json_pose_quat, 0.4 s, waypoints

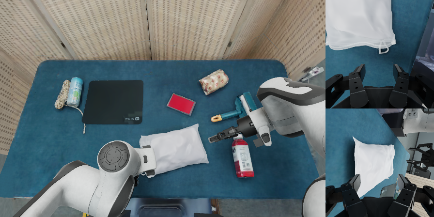R 381 -199 130, -27 81 -52, -25 47 85, 68. L 261 111 113, 1 1 -100, -97 -23 -2, 51. Camera 199 -6 854, 39 2 -92, 4 -100 -1
{"right": {"position": [0.381, -0.199, 0.130], "rotation": [0.058, 0.181, -0.854, -0.484], "gripper": 0.068}, "left": {"position": [0.261, 0.111, 0.113], "rotation": [0.008, -0.784, 0.621, -0.002], "gripper": 0.051}}

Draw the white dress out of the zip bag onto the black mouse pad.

{"right": {"position": [0.393, -0.194, 0.113], "rotation": [0.071, 0.108, -0.837, -0.532]}, "left": {"position": [0.252, 0.095, 0.085], "rotation": [-0.002, -0.795, 0.606, 0.003]}}
